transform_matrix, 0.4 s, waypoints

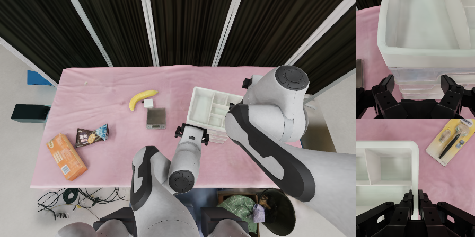R 487 -287 225, 15 -3 -99, -23 -97 0, 7. L 448 -101 147, 68 -19 -71, -26 -96 0, 71. Camera 229 -31 839, 36 0 -93, 0 -100 0
right matrix: 0.961 -0.234 0.146 0.487 -0.232 -0.972 -0.031 -0.287 0.149 -0.004 -0.989 0.225; gripper: 0.007
left matrix: 0.688 -0.265 0.675 0.448 -0.187 -0.964 -0.187 -0.101 0.701 0.002 -0.713 0.147; gripper: 0.071

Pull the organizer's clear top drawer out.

right matrix: 0.961 -0.234 0.146 0.487 -0.232 -0.972 -0.031 -0.287 0.149 -0.004 -0.989 0.226; gripper: 0.000
left matrix: 0.697 -0.261 0.668 0.441 -0.192 -0.965 -0.177 -0.099 0.691 -0.005 -0.723 0.146; gripper: 0.056
